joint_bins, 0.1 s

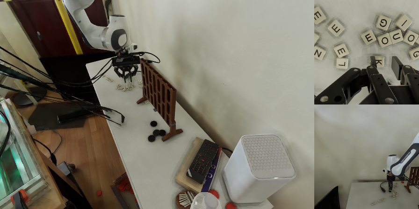R joints -6 57 14 -99 -26 151 -30, 612 101 27, -3 0 -100, -83 56 2, 31. Camera 182 -580 568, 50 52 -69, 69 -72 -3

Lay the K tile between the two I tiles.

128 128 128 128 128 129 128 92
